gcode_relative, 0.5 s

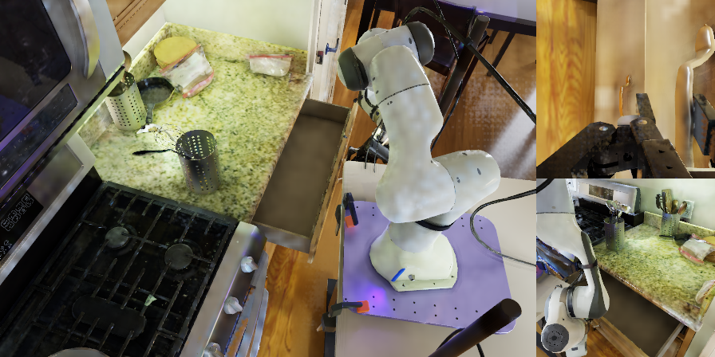R 429 98 -107, -31 53 -79, 17 85 50, 30. Camera -521 274 1079, 60 8 -80, 13 -99 0

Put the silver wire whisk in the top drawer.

G91 G1 X0.1 Y-0.1 Z0.0 A0.0 B0.0 C0.0 S28.8
